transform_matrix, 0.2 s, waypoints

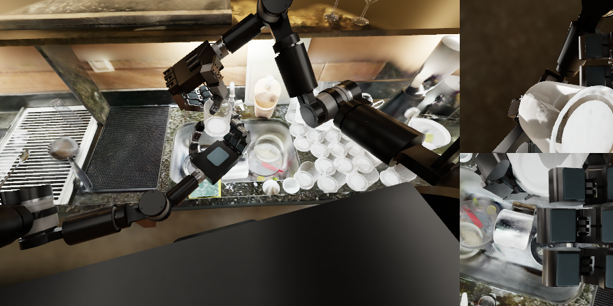R 477 -62 308, -13 -42 -90, -53 -74 42, 0, tips -114 -75 122, -83 -77 107, -55 -88 105, -34 -108 99. L 437 -69 297, 9 2 100, -10 -99 3, 56, tips -107 55 138, -132 141 132, -93 144 135, -66 158 127. Base. Head -14 57. Camera 40 -17 750, 53 -13 -84, -24 -97 0
right matrix: 0.840 -0.527 -0.126 0.477 -0.526 -0.737 -0.424 -0.062 0.130 0.423 -0.897 0.308; gripper: 0.000; thumb: -0.114 -0.075 0.122; index: -0.083 -0.077 0.107; middle: -0.055 -0.088 0.105; ring: -0.034 -0.108 0.099
left matrix: -0.991 -0.100 0.088 0.437 0.102 -0.995 0.018 -0.069 0.085 0.027 0.996 0.297; gripper: 0.056; thumb: -0.107 0.055 0.138; index: -0.132 0.141 0.132; middle: -0.093 0.144 0.135; ring: -0.066 0.158 0.127
base: 0.000 0.000 0.000
head: -0.248 0.999

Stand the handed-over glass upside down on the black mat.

right matrix: 0.840 -0.527 -0.126 0.477 -0.526 -0.737 -0.424 -0.062 0.130 0.423 -0.897 0.309; thumb: -0.115 -0.075 0.121; ring: -0.034 -0.107 0.099
left matrix: -0.991 -0.106 0.085 0.436 0.108 -0.994 0.024 -0.070 0.082 0.033 0.996 0.299; gripper: 0.055; middle: -0.093 0.143 0.134
base: 0.000 0.000 -0.001
head: -0.247 0.998
